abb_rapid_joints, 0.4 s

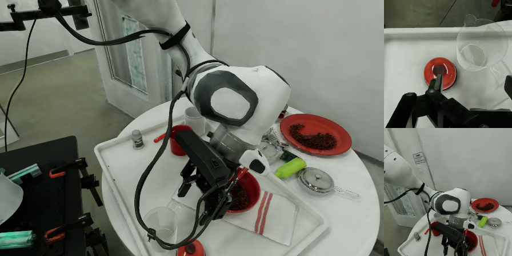R joints -2 35 -19 -112 -3 116 -24, 429 -210 118, -53 -5 -84, -11 99 1, 77. Camera 308 -486 587, 33 72 -61, 91 -42 0
MoveAbsJ [-1.9,35.1,-19.0,-112.0,-2.5,115.5,-24.2], vmax, fine, tool0;
g_MoveTo 76.9;

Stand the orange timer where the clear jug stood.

MoveAbsJ [-7.4,32.7,-20.4,-117.3,8.1,125.9,-18.8], vmax, fine, tool0;
g_MoveTo 82.8;
